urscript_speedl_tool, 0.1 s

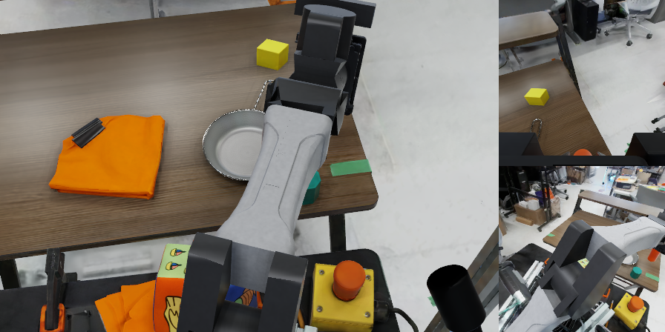R 108 689 626, 23 52 82, 96 -1 -27, 30. Camera 819, 0 81 58, 100 0 0

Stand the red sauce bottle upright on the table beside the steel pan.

speedl(in_tool([-0.038, 0.007, 0.033, 0.00, -0.12, 0.02]), a=5)
rq_move(166)
